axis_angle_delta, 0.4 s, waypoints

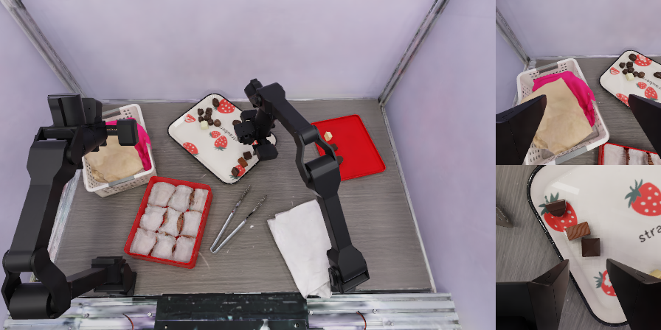R 415 -70 69, -10 24 -97, 95 33 -1, 39. L 353 309 284, 76 2 -65, 0 -100 -3, 86. Camera -115 -48 920, 48 0 -88, -1 -100 0

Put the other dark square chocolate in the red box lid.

right position: 0.6 1.0 -0.9; rotation: -0.23 -0.08 0.97 2.1; gripper: 4.0
left position: 0.0 0.0 0.0; rotation: -0.99 0.04 0.13 0.1; gripper: 8.6
